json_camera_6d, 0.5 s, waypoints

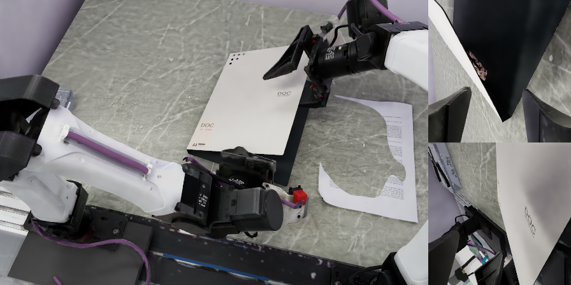R 135 -115 696, -72 7 70, 60 58 56, 81. L 55 44 671, 46 -36 81, 2 92 39, 54. Camera 712, 0 -47 -88
{"right": {"position": [0.135, -0.115, 0.696], "rotation": [0.363, -0.815, 0.452, 0.597, 0.575, 0.559], "gripper": 0.081}, "left": {"position": [0.055, 0.044, 0.671], "rotation": [0.887, 0.164, -0.433, 0.020, 0.920, 0.391], "gripper": 0.054}}

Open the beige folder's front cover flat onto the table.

{"right": {"position": [0.135, -0.115, 0.696], "rotation": [0.363, -0.815, 0.451, 0.597, 0.575, 0.559], "gripper": 0.080}, "left": {"position": [0.063, 0.027, 0.654], "rotation": [0.886, 0.134, -0.444, 0.097, 0.883, 0.459], "gripper": 0.054}}
